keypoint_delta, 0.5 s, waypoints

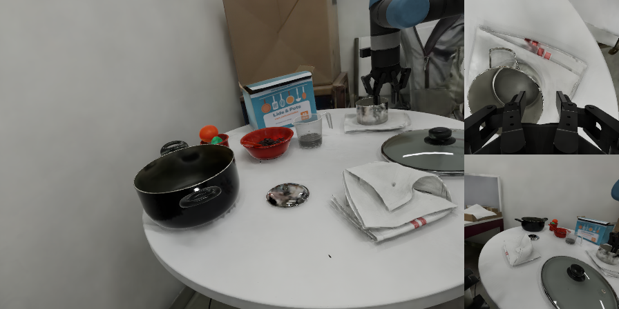R 422 291 881, 0 100 0, 100 0 -5, 40. Camera 365, -9 38 92, 98 22 0

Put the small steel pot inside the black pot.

R500501500539500498460500502
